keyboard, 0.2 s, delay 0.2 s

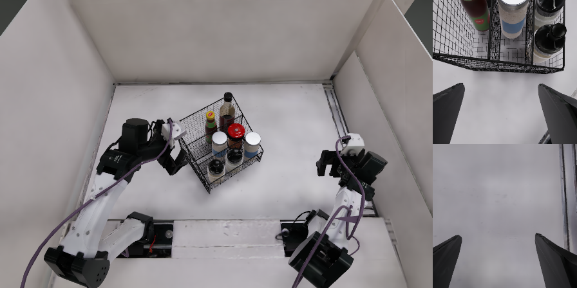R 417 807 379, -3 56 83, 100 0 3, 91. L -136 708 374, 66 57 49, 58 3 -81, 92. Camera 940, -1 87 49, 100 1 0

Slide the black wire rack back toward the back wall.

L> a3 f16 w2 e1 l1
